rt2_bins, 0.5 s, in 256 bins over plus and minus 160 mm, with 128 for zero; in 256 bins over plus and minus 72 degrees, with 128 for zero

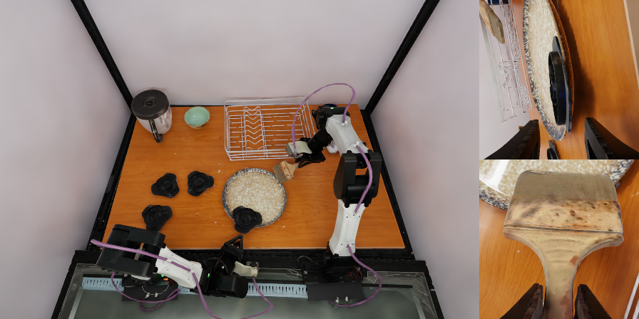R 366 -231 118, -14 41 -90, 96 27 -2, 18. L 93 6 56, 84 -41 -36, -32 17 -93, 29. Camera -155 -12 967, 54 1 -84, -1 -100 -2

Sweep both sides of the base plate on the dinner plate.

0 128 128 128 128 128 128 255 138 128 120 129 129 134 175
